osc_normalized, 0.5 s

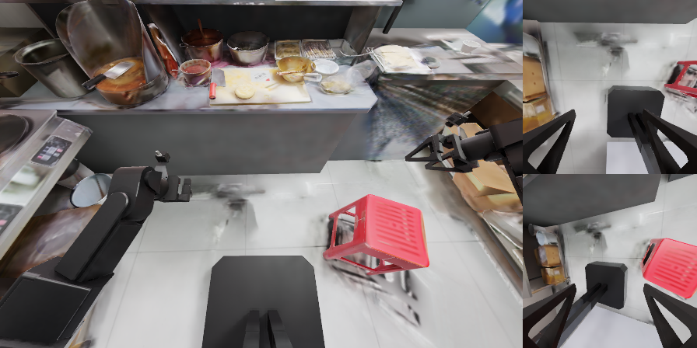R 492 -443 205, 23 39 -89, -1 -91 -41, 99. L 430 293 108, 22 0 -98, 3 -100 0, 99. Base. Camera 219 25 596, 51 -1 -86, 0 -100 1

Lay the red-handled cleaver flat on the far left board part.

[0.000, -0.002, 0.000, 0.000, 0.000, 0.000, -0.99, 0.000, 0.000, 0.000, 0.000, 0.000, 0.000, -1.00, 0.150, -0.005, 0.002]
